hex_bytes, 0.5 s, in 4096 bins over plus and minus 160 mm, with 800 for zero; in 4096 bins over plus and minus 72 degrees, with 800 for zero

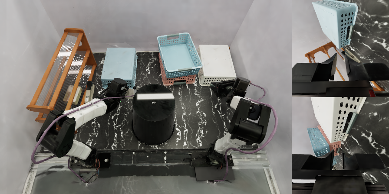R 374 850 576, -5 56 83, 19 82 -54, 27. L -201 808 550, -2 59 81, 0 81 -59, 25. Camera 940, -2 86 51, 100 2 0

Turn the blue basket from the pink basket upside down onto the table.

6406777F586680956EB46800800800800800800B4E
